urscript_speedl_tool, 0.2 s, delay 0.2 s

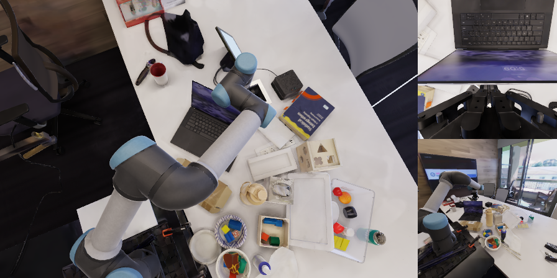R 129 994 451, 0 100 0, -89 0 46, 1. Camera 1213, 0 97 25, 100 0 0

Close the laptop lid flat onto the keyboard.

speedl(in_tool([0.228, 0.000, 0.069, 0.00, 0.00, 0.00]), a=5)
rq_move(255)
